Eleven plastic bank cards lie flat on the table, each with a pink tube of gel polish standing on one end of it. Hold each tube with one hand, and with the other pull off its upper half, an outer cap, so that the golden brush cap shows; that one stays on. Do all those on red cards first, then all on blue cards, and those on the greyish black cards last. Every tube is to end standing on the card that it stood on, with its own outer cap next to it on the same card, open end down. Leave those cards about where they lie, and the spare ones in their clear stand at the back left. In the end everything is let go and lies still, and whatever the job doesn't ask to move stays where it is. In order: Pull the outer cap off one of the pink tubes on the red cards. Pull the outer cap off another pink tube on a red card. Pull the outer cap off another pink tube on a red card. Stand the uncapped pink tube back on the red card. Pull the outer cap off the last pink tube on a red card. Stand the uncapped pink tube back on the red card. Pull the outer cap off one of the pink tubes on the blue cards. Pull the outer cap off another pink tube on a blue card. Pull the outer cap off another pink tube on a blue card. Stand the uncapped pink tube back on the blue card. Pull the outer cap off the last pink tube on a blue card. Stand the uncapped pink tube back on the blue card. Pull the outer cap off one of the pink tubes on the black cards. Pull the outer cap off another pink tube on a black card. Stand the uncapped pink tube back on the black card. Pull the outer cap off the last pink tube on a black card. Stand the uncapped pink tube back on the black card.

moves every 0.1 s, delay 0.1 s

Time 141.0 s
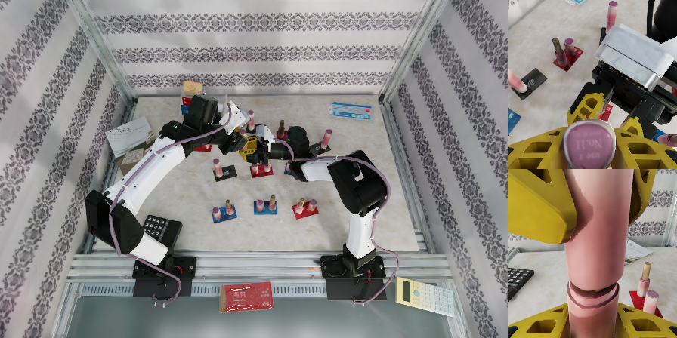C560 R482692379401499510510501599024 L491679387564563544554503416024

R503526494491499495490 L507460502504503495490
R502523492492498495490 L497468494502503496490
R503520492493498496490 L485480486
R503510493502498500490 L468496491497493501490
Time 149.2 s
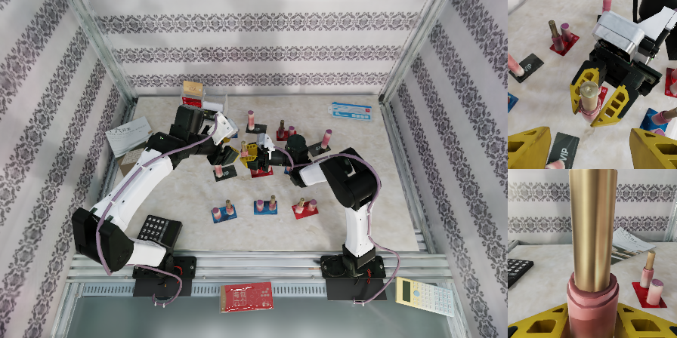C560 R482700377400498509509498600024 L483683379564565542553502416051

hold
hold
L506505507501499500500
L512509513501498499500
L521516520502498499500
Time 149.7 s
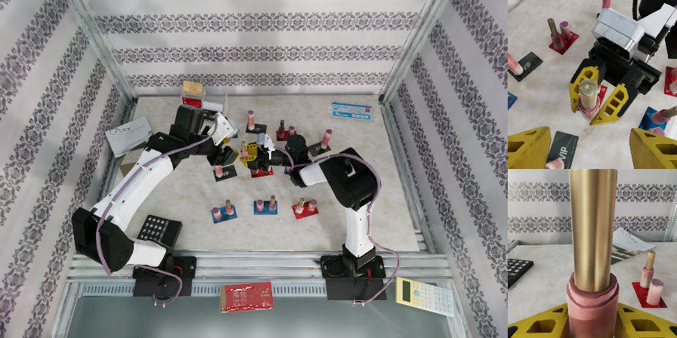C560 R482700377400498509509499600024 L483684379564565541553501415051

L530521527502497499500
L526522524501497500500
L518517520500497501500
L508508516501497501500
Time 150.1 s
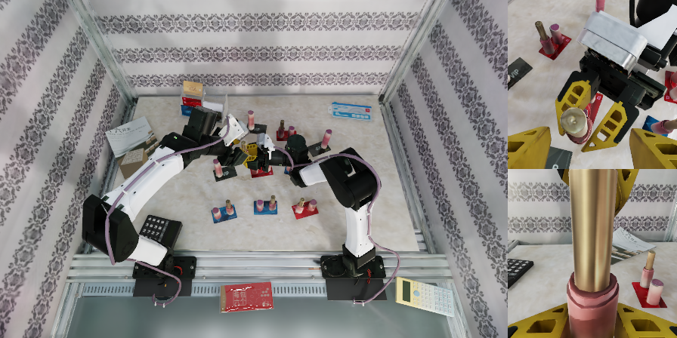C560 R482700377400498509509499600024 L491689381565565539551500414051

L505503514502496500500
L504501514503496500500
L504501514503496500500
L504502513502496500500
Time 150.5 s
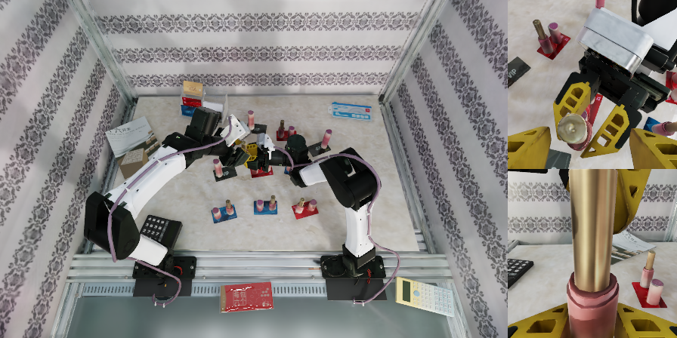C560 R482700377400498509509499600024 L491690382565565538551500414051

L504502512502496501500
L503502511501497501460
L502501508501498500460
L501497506502499500468
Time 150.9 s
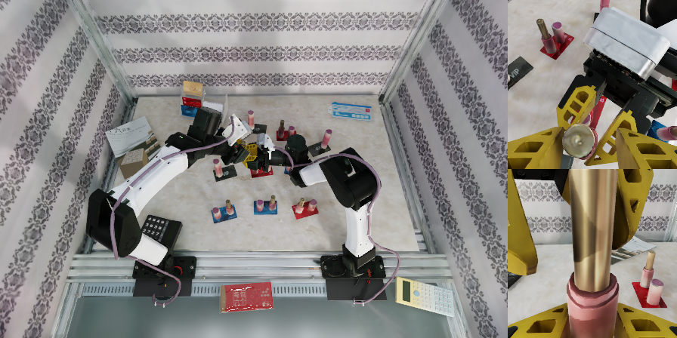C560 R482700377400498509509499600024 L492692384563566540553501415024

R499498501 L503494502501500499486
R500498501 L503494502501501499487
L502495502501501499487
L502495501501501499487
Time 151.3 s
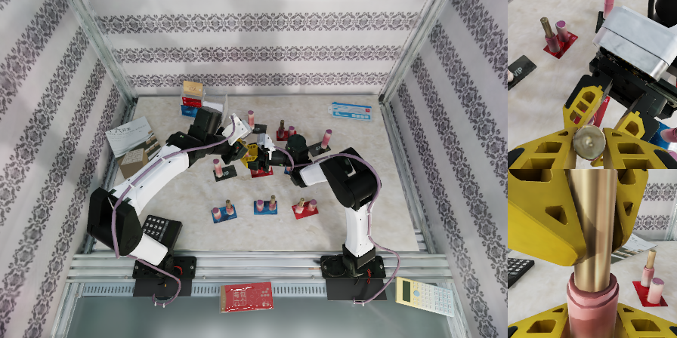C560 R483700377400498509509499600024 L492692385563566541554501416014

R499498500500500500536 L501495500
R499498500500500500536 L501495500
R508494497502499501528 L501495500
R516490494503497501500
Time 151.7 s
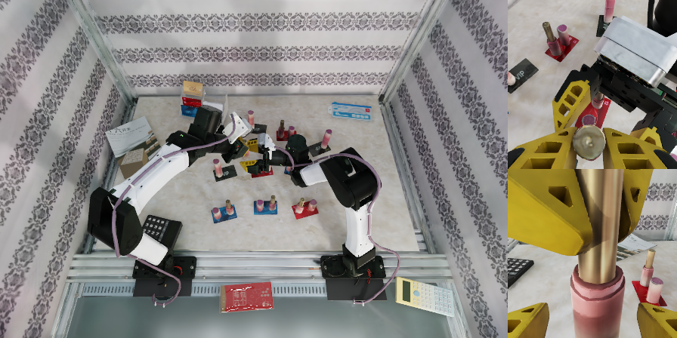C560 R483700377400498509509499600058 L492691386563565542554502416014

R529498492500497498500 L499503497
R538503491498497495500 L499503497
R532505498498499486500 L491500490499502499490
R520507503498501477500 L483497482499503499490
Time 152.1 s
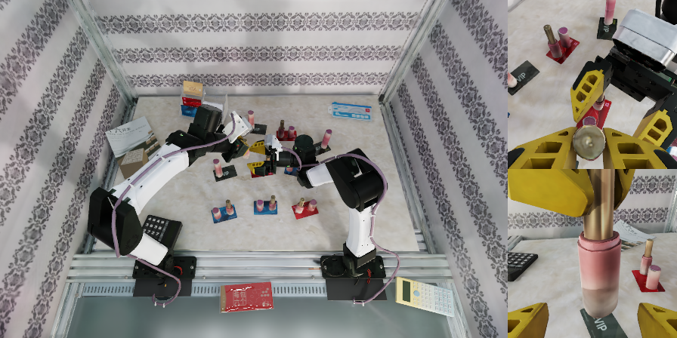C560 R490702377401502510510502599058 L492690386563565542554502416014

R505507497498498471500 L470499481499499499490
R497506494498497468500 L458500482499495500490
R497517489495496462500 L454500513501483501490
R499528485491495457500 L456501543502473501490
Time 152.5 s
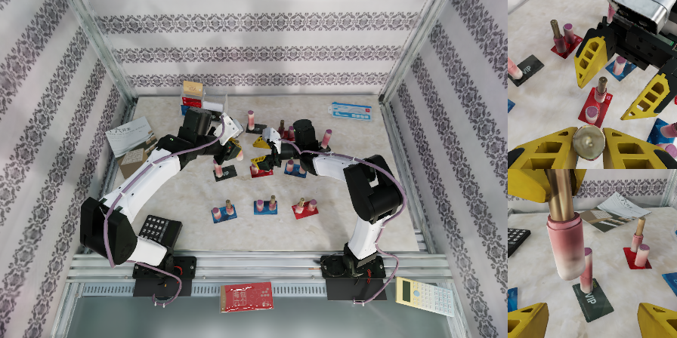C560 R491700379404525510511500599058 L485688384563563545557501418014

R504524486492494454500 L460508562501466501490
R507519488493493453500 L461510574501462501490
R505518490494493458500 L463509577501460500490
R503517490494493464500 L464505577503460499490
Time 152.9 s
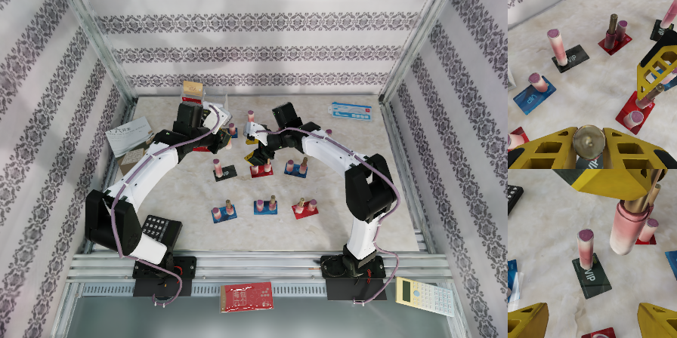C560 R487699380419558507506497600058 L473692400548565559577501437014

R500513493495495476500 L464505576504460498490
R496507498497496488500 L464507575505460499490
R500507497497498493500 L464513573505461499490
R501506497498498496500 L466517571505462499490
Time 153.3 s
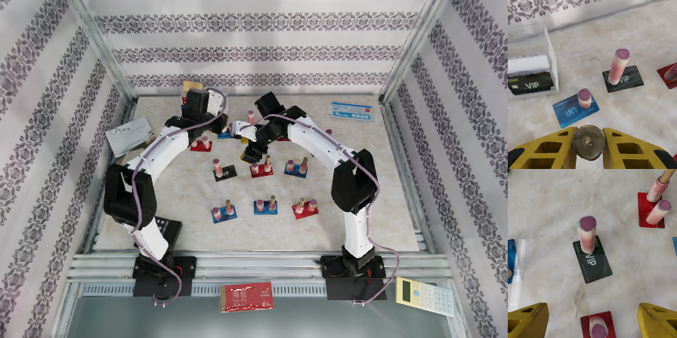C560 R484699380432573503502497600058 L465697422526564572594501466014

R501506496498498497500 L472530557504470499490
R500505497499498498500 L477542544504477499490
R499504497499497498500 L482551523502486500490
R499504497499497499500 L485553512501492501490
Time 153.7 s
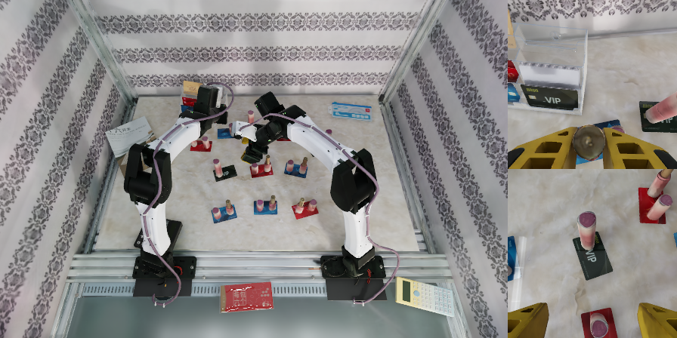C560 R485700380434575503502498600058 L460708438510564577599500488014

R499504497 L485546501499494503490
R500503498 L485540498497494504490
R500501498 L491524498499495503490
L496514499500497503490
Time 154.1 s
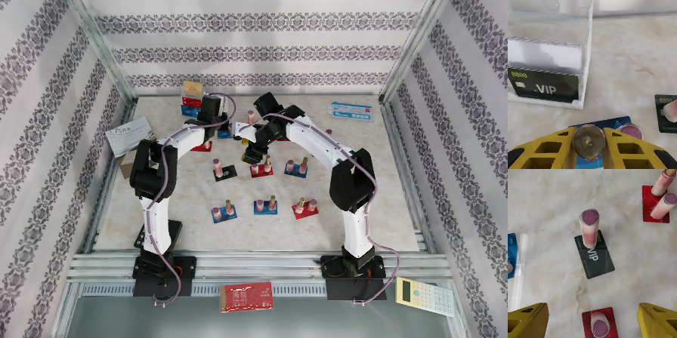C560 R485701380434576502500498600058 L460720438508565576599500490014

L496511499500496503490
L492512499499496503490
L492512498499496503490
L492512498499496503490
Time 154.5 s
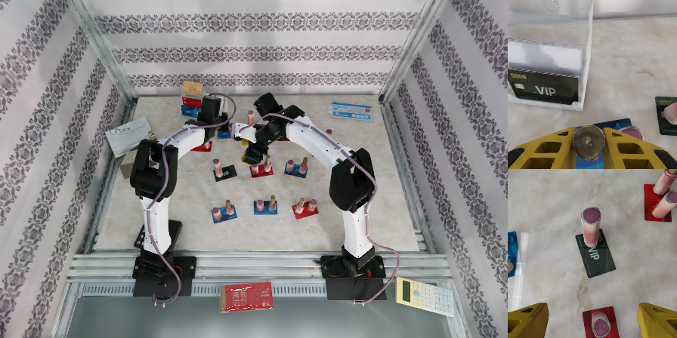C560 R485701380435576501500498600058 L460720439508564576599499490014

L492518498499496503490
L492525498499496503490
L493524498498496503490
L493521498498497503490
L494513498499497502490
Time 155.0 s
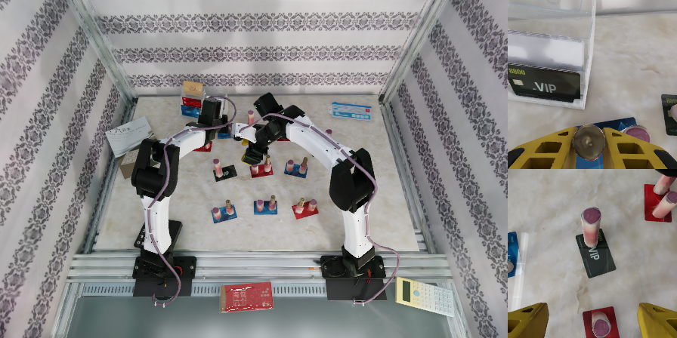C560 R485701379435576501500498600058 L459723439507564576600500491014

L494509498499497502490
L494509498499497502490
L494510497499497502490
L495510497499497502490
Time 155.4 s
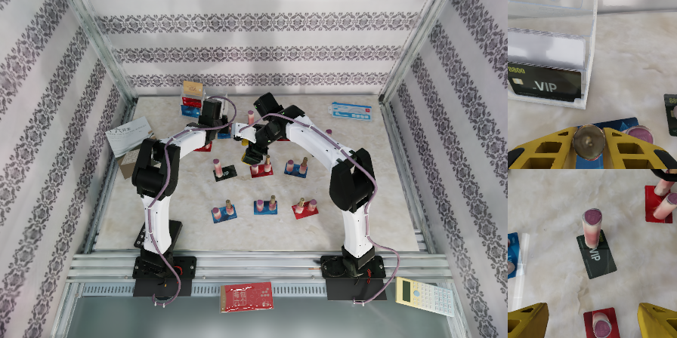C560 R485701379434575501500499600058 L459724439506564576600501491014

L496508498
L498504500
L500501500
hold
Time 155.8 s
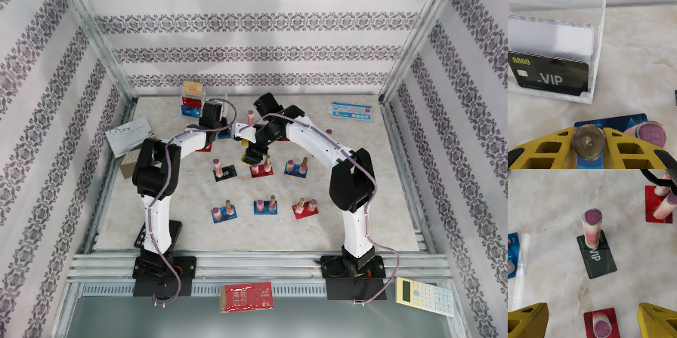C560 R485701379434575501500499600058 L457726438503565576600502494014

hold
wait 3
L500500500500501500540
L500500500500501500540
R494508503500502500500 L500490495499501500533
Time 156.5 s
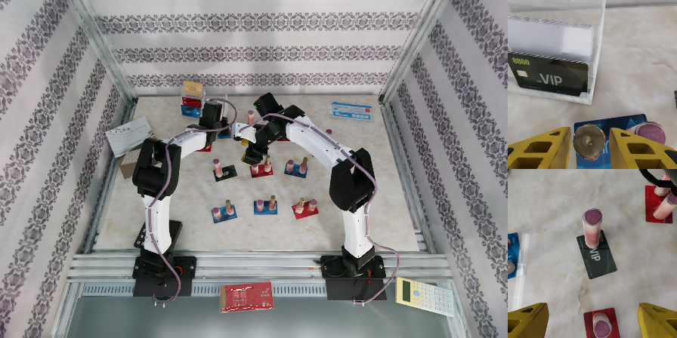C560 R485701379434575501500499600058 L457726438503565576600502494038

R489517505 L499480491498501501506
R478529506501503500500 L502462485498504500500
R470539506502503500500 L506442480499507500500
R465537505502503500500 L505431471503522498500
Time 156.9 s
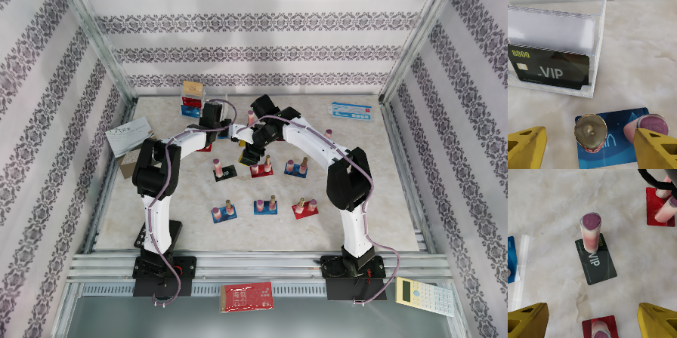C560 R481704380433575500499499600058 L457726436503567574600503494057

R465531506502504500500 L503428464507536496500
R476523505501503499500 L499439455511548496500
R486514505502502499500 L493456450513554497500
R493503508503503499500 L494474444513557496500
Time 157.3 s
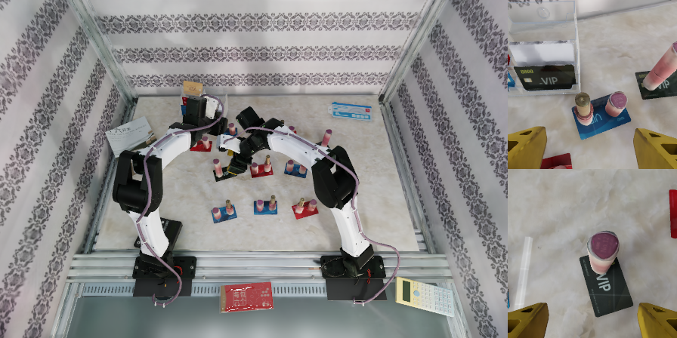C560 R471715377434575496497502600058 L455710426529563572593500463057

R497499509504503500500 L499481437512559494500
R497500509504503500500 L502482433514558490500
R499503507503503499500 L501483430515556487500
R499503507503503499500 L500483430516553483500
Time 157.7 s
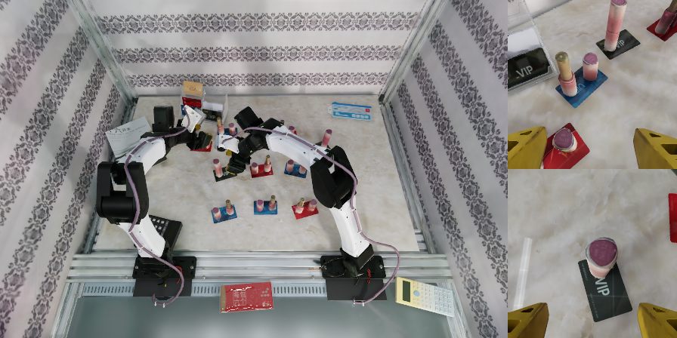C560 R471714378434575497497501600058 L452711414558557557570499429057

R499503507503503499500 L500483432516549480500
R499503506502503499500 L502489434514543478500
R499503504 L504495439512538476500
R500503501 L510505450508531477500
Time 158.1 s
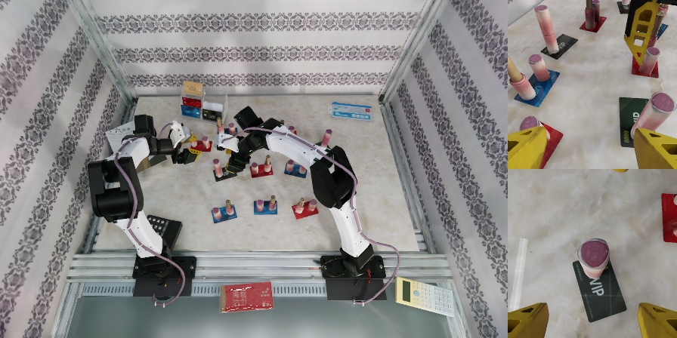C560 R470714379434575500499499600058 L450711398583544533535505407057

R500503500 L515510461506525478500
R501503499 L523518476502515483500
R501503499 L528522489498506488500
R501503498 L525508492497501491500
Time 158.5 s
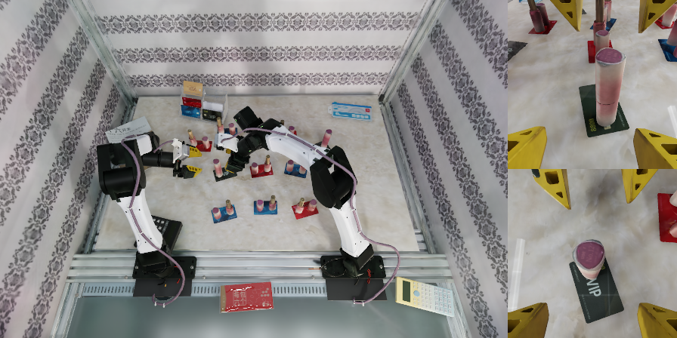C560 R470714380434575501500498600058 L454723388593535513512505401057

R501503498 L520500493496500491500
R501502498 L510491496495499491500
R501503498 L505486497495498491500
R501502499 L503485496494498491500
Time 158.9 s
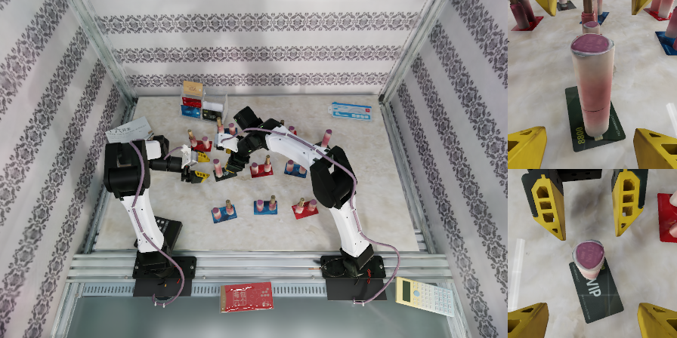C560 R470714380434575501500498600058 L460728386593535511509507401057

R501502499 L503485496494498491500
R501502498 L503485495494498491500
R501501499 L503485495494498491500
L503486495494498491500
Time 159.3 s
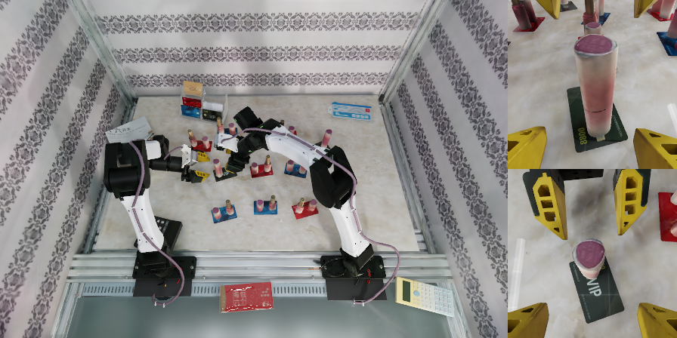C560 R470715380434575501500499600058 L460728387593534511509507401057

L503488494494499492500
L503490494495499494500
L502494495496500497500
L501497497
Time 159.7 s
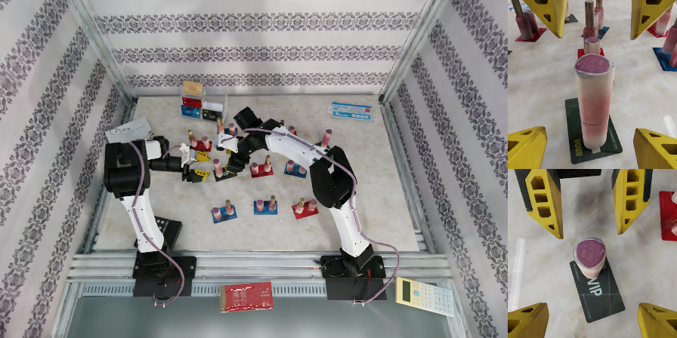C560 R470715380434575501500499600058 L461725386595528511511502401057

L500498498
hold
hold
hold
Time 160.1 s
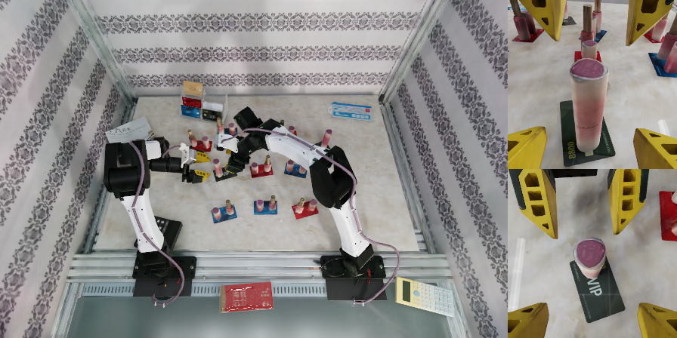C560 R470715380434575501500499600058 L461724385596527510511499401057

hold
hold
hold
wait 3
R493504500 L505507501501500500500
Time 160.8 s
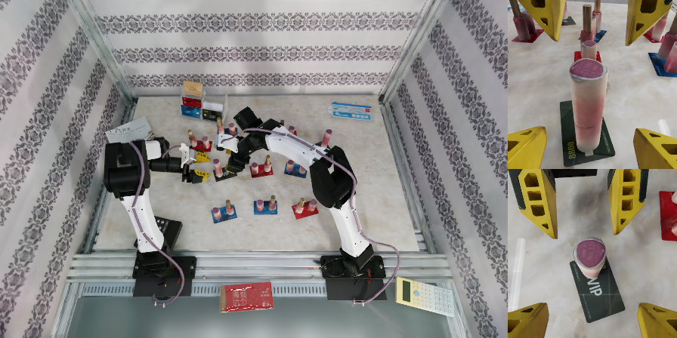C560 R470715380434575501500499600058 L461724385596527510511499401057

R485508500501500500500 L511514501
R473515500 L518525502
R463516502 L525533501
R467508505503501502500 L522527506
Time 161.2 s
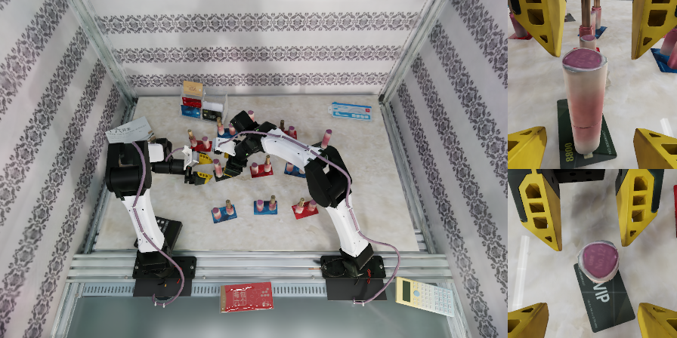C560 R467720378436577498499502600058 L464728384596528510510500401057

R475500509504502503500 L515520511
R486493511505503503500 L506514511
R491489513505503504500 L503514505
R492490512505502503500 L502514500497498500500
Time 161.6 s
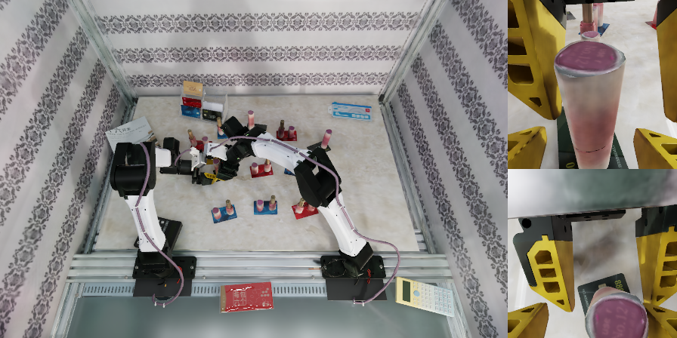C560 R461724376437577496498503600058 L469731387596527511510504401057

R493490511505502503500 L502514498496499500500
R493490511505502503500 L502513497496499500500
R494492510505502503500 L502513497496499500500
R494492509504502503460 L502511497497500500460
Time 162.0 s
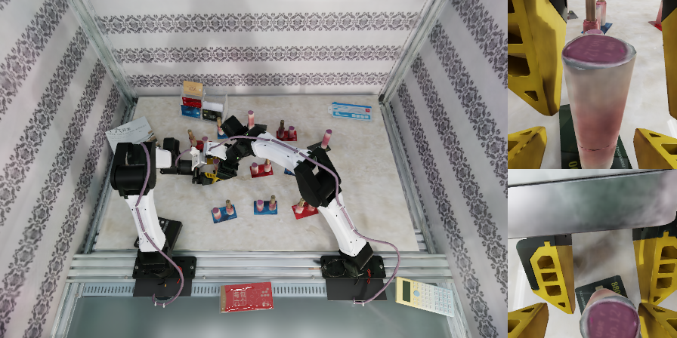C560 R460724377436577497498502600058 L469732387596527512511503401057

R495493507503501502460 L502507498498500500460
R497495505502501501462 L501503500500500501461
R498497501500500501477 L500501500500500501476
R498497499500500501478 L500501499500500501476
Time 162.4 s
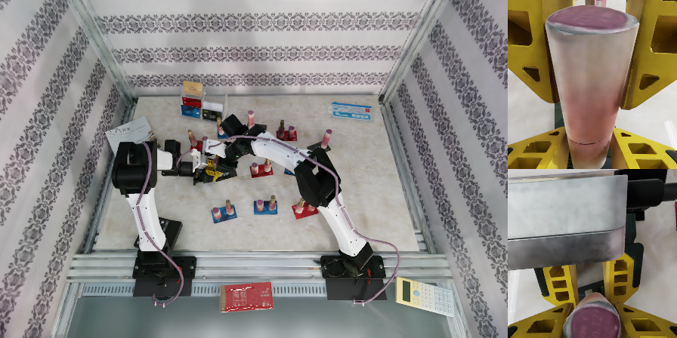C560 R460723380435576501500499600024 L469734386596527511512501401024

R498497499500499501478 L500502499500500501476
R496486499501499504490 L499505498499500502490
R494475499503498506490 L499508498498499504490
R491464499504497509490 L498513496496499505490
R488452499505496512490 L497517494495499506490
R486443500507496515490 L497521492493499507490
R484435501508496517490 L496525489492499508490
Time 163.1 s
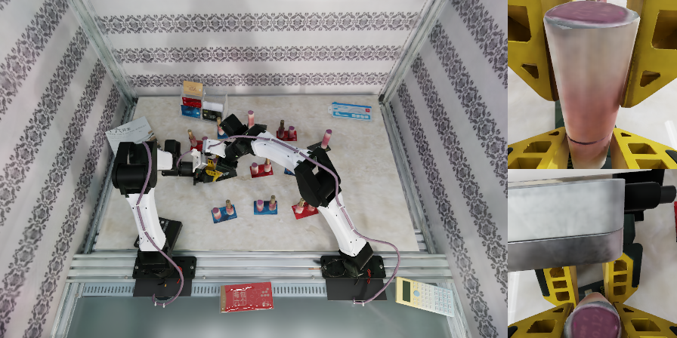C560 R460722380435576501500499600024 L469734387596527511512501401024

R490437499505497511490 L498514493495499505490
R496440498501498504490 L499503497498500502490
R501438495499499501490 L500502498499500501490
R507449492497499496490 L501501499500500501490
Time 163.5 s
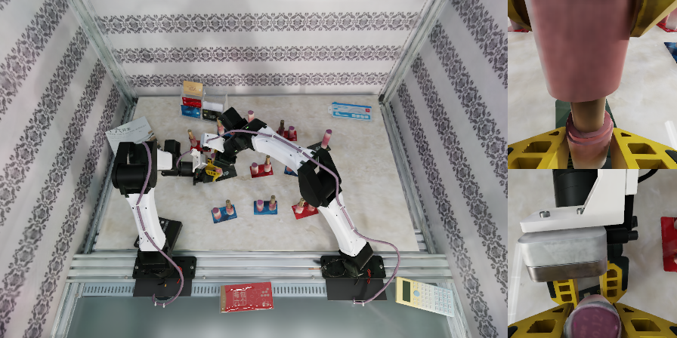C560 R458711381433574502500497600024 L469734387596527512512500401024

R516472492496499497490
R526496491494498495490
R539525496494497495490 L501501498500501501540
R547527502498496498490 L501501498500501501540
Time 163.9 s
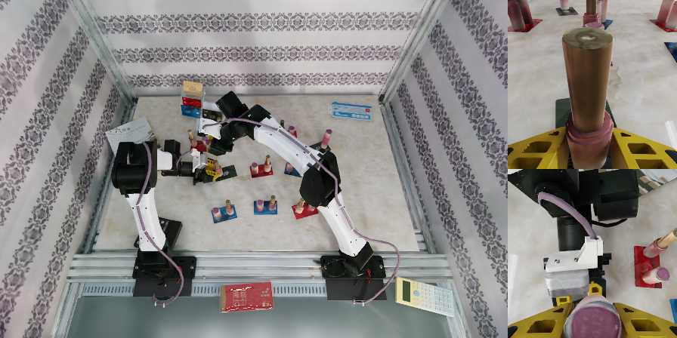C560 R457699382430572504500494600024 L469734387596527512512500401028

R540540509501497502490 L500501499500500501532
R524547513505497506490 L499500499
R507551504504496505490 L490496492498500500500
R501553496502496503490 L482492487496501499500
